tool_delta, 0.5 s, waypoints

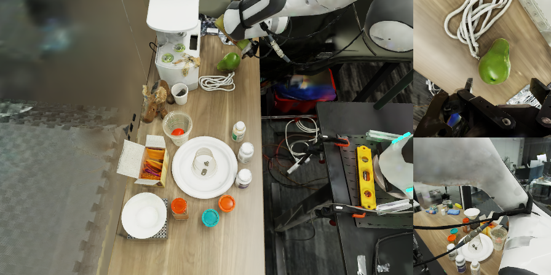R 110 755 754, -16 98 14, -66 -21 72, 81. Camera 854, 0 89 45, 100 0 0

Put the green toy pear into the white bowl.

R499498541500497504500
